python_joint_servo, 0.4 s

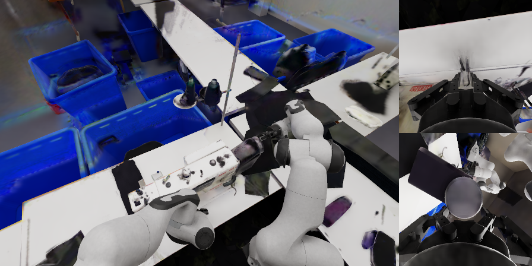R joints -38 56 -19 -75 61 45 46, 459 -529 213, 0 100 1, -51 -1 86, 84. L joints 9 21 -53 -148 99 150 9, 307 -47 51, 42 -5 -91, 11 99 -1, 25. Camera 149 0 1004, 52 -27 -81, -46 -89 0
right.servo_j([-0.670, 0.983, -0.333, -1.303, 1.073, 0.792, 0.805])
right.gripper.move(0.084)
left.servo_j([0.159, 0.374, -0.917, -2.586, 1.734, 2.620, 0.151])
left.gripper.move(0.025)

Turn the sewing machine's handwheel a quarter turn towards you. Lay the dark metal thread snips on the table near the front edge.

right.servo_j([-0.665, 0.979, -0.341, -1.320, 1.059, 0.800, 0.793])
right.gripper.move(0.044)
left.servo_j([0.208, 0.221, -0.969, -2.655, 1.662, 2.703, 0.176])
left.gripper.move(0.000)
